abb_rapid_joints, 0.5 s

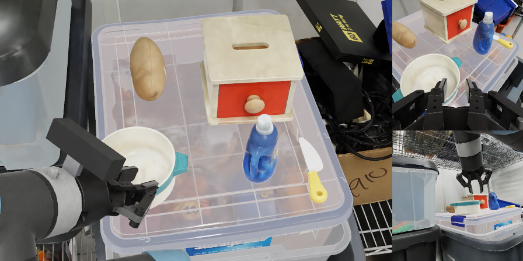R joints -173 -89 109 -146 -125 38, 572 58 360, 54 -52 -66, -69 -72 1, 30. Camera 152 11 999, 62 -5 -79, -7 -100 0
MoveAbsJ [-173.3,-88.9,109.2,-146.1,-125.4,38.4], vmax, fine, tool0;
g_MoveTo 30.1;

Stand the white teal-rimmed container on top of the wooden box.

MoveAbsJ [-172.9,-88.5,109.4,-145.3,-126.9,41.2], vmax, fine, tool0;
g_MoveTo 30.4;
